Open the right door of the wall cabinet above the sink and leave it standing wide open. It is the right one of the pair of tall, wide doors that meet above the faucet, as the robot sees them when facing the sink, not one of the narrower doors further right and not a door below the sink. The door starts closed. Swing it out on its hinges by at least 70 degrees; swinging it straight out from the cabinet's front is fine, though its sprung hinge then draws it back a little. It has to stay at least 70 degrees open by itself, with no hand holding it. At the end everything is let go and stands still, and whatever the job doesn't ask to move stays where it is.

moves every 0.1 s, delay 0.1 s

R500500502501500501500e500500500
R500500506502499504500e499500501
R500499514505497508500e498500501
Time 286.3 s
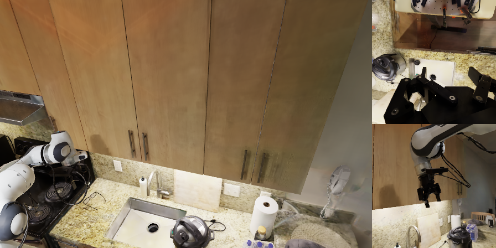C531 R357748486519596482405523523089e337675379

R501498524509495513500e497500503
R504494533513493517500e496500504
R510488541518492519500e495500505
R517481548522492519500e494500506
R526473554527492518500e494500506
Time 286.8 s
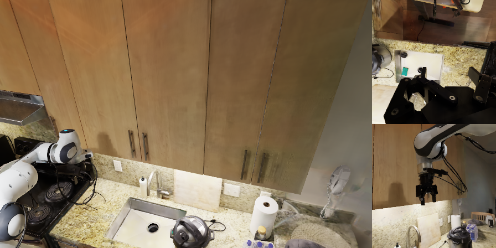C531 R358746498500600498402500517089e336675381

R536465557531492515500e494500507
R548457557535493511500e494500508
R561449553537496507500e494500508
R574443546538498502500e494500509
R585439537538501497500e494500509
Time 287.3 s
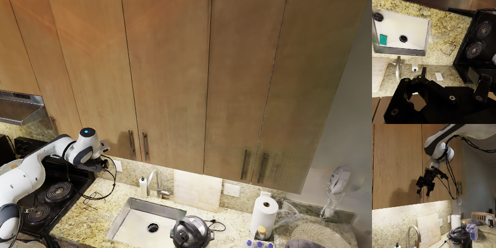C531 R376730518484590540402480506089e334675383

R593437526537504492500e495500509
R596438514534507488500e495500508
R595441503530509486500e496500508
R591446493526510485500e496500508
R582452486522511485500e496500507
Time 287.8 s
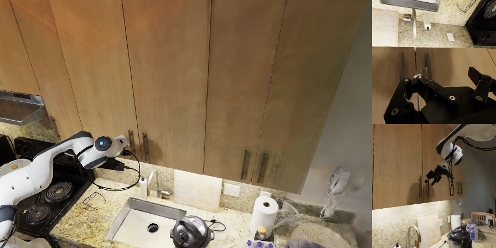C531 R412708524499566575401489508089e333675387

R571459483518510486500e497500506
R554468484513509488500e497500505
R536478488509506491500e497500503
R519486493505503494500e497500502
R509491497503502496500
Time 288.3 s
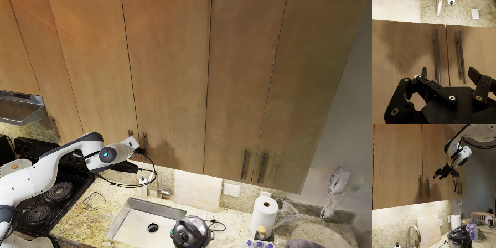C531 R432698518514552584402499517089e332675388

R504494499502501497500
R502495500502501498500
R502495500
R502495499
R502496499
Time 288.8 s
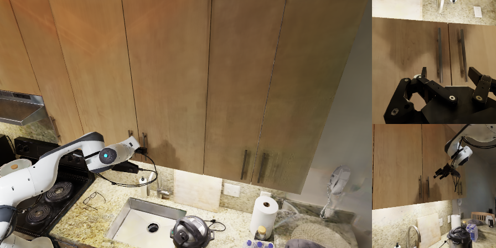C531 R433697518515551585402499518089e332675388

R501497499
hold
hold
hold
hold
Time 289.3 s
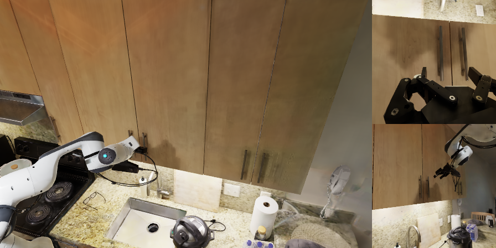C531 R433696518516550585402500518089e332675389

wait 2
R502510509500500500490
R504518519500500500490
R507527530499500500477
R510534537499500500485
R511533538499499500487
R511529542500499501486
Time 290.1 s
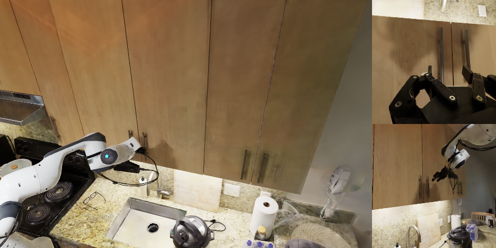C531 R434704526517551585402501519063e337674393

R511526545501499501490
R509517538501499501491
R508515537501499500494
R508514536501499500494
R507512532501499500492
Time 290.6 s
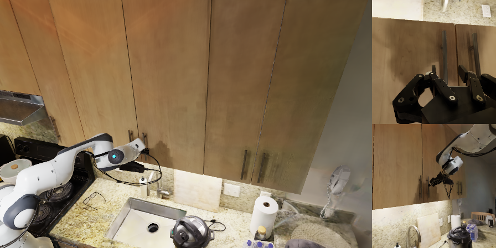C531 R437712537517551584402501520047e346674399

R506512530
R505508522500498500460
R503504516500498500460
R502501511500499500460
R501500509500499499468
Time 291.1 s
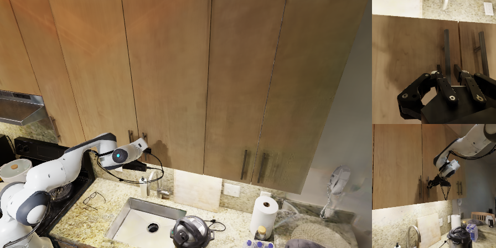C531 R438715542517550585402500519023e350675402

R500500508500499499477
R502501507500499499486
R502501505500500500488
R502501505500500500488
R502501505500500500488
R502501505
R502501505
R502501505
R502501505
R500500491500498500490
R498500477
R497500462500496500490
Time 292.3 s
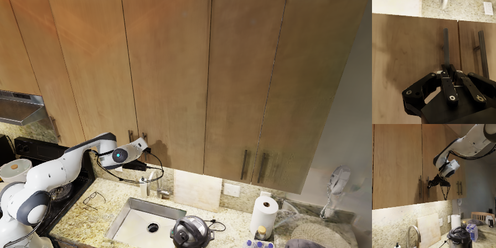C531 R438715543516549585402500518012e350675402

R496500448499496500490
R496500439499496500490
R498500432498497500490
R501500428499498500490
R503500427499498500490
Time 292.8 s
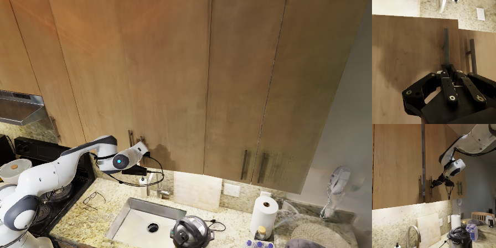C531 R436715532510550586401501511012e345674397

R507500427
R510500428500499500490
R513500429500499500490
R517499431500499500490
R520499433500499500490
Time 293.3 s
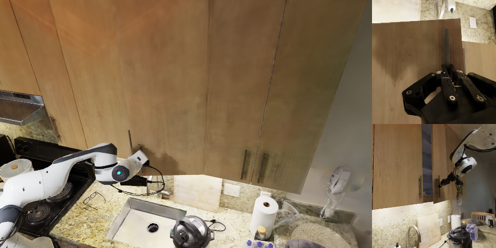C531 R437715510505550587400501505012e336674389

R522499434500499500490
R525499436499499500490
R528499438499499500490
R530499440
R532499443499499500490
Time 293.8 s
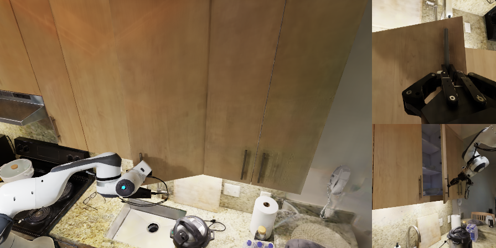C531 R443715491501550587400500500012e334675385

R534499446
R535499449499498500490
R537499453499497500490
R538499456499495501490
R539499458499495501490
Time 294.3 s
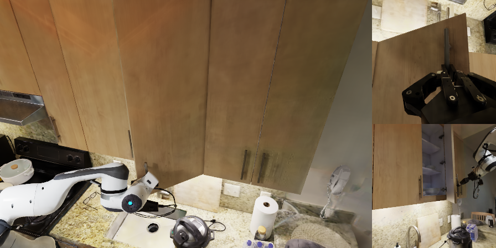C531 R453715473500549587400502499012e338674385

R541498460499495501490
R543498462498495501490
R545498463498495501490
R547498466498495501490
R548498467498495501490
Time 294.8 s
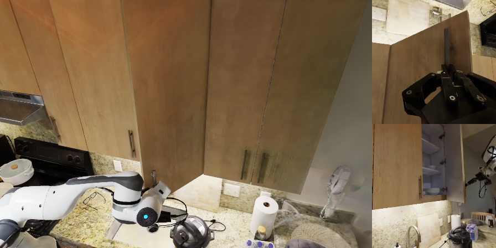C531 R466715459495549587400502493012e351674387

R547498471498496501490
R548498473498496501490
R550498475498495501490
R540498482499496501490
R538498485499496501490
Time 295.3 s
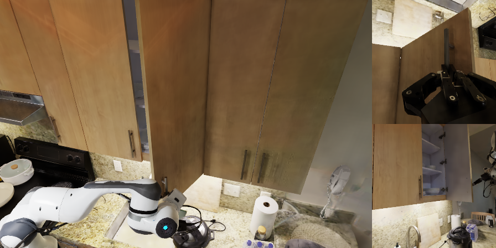C531 R479715450492550587401502490012e365676389

R537498487499496501490
R534498489500496502490
R533498491500497502490
R525498494500498502514
R518498498500499501512
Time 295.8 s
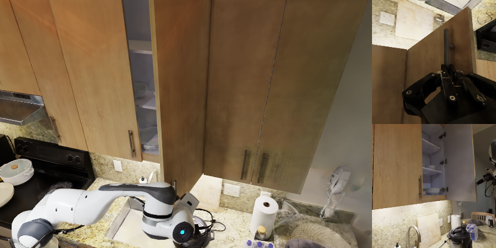C531 R490715444489551586401502486012e378680390

R511498501500499501512
R504499502
hold
hold
hold
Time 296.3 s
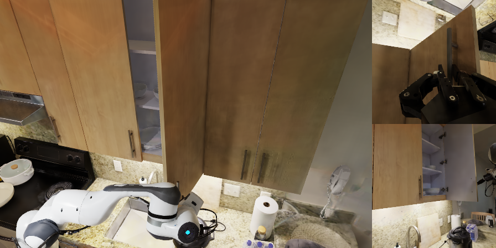C531 R492715444489551586401503486024e381681391

hold
hold
hold
hold
R501495492
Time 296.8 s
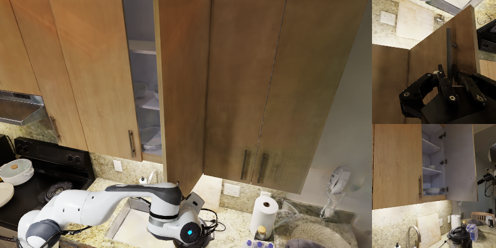C531 R493715444487550585401501485024e383682391

R502490483
R504483471
R505479464
R504481465
R504484468500499501529
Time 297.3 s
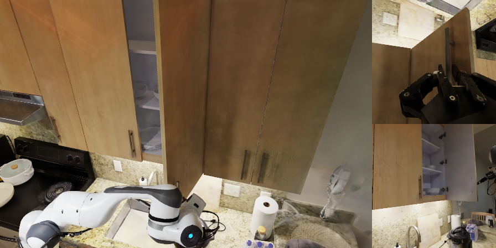C531 R494709436488550586401501486024e385683389

R503487474500499501529
R503490478500499501527
R503491481500499500518
R502493484500499500509
R501493486500500500536
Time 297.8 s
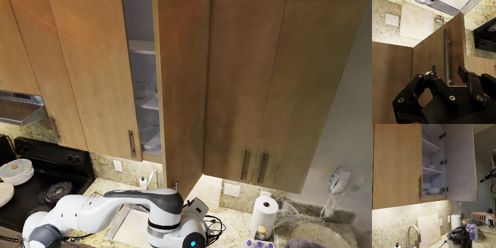C531 R495705428488550586401501486053e388685387

R500494487500500500535
R500494488500500501535
R500494487501499501527
R500494487501499501518
R500497489501500500510
